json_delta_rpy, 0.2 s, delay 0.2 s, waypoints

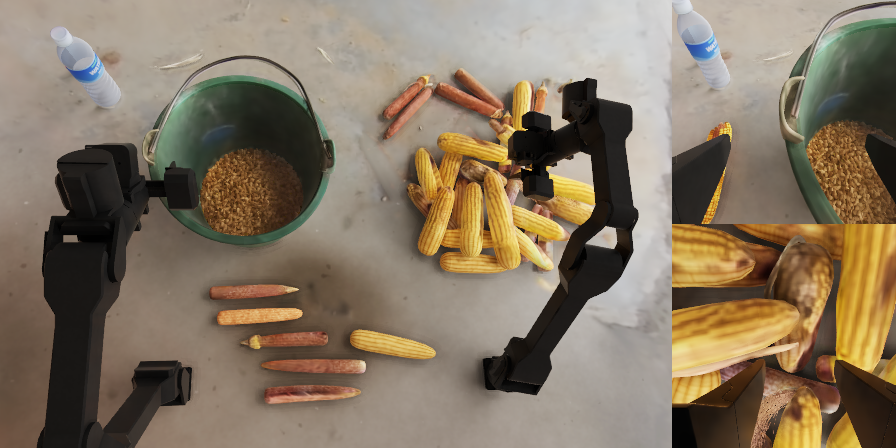R 442 -387 99, 3 23 -97, 99 -12 0, 44. L 355 341 285, 77 1 -64, 1 -100 0, 86. Camera 90 103 954, 25 -10 -96, -2 -100 10

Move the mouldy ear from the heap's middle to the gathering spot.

{"right": {"position": {"x": 0.0, "y": 0.0, "z": -25.0}, "rotation": {"roll": 1.5, "pitch": -1.9, "yaw": -1.7}, "grip": 0.54}, "left": {"position": {"x": -0.2, "y": -0.7, "z": 0.1}, "rotation": {"roll": 0.0, "pitch": 0.0, "yaw": -0.1}}}
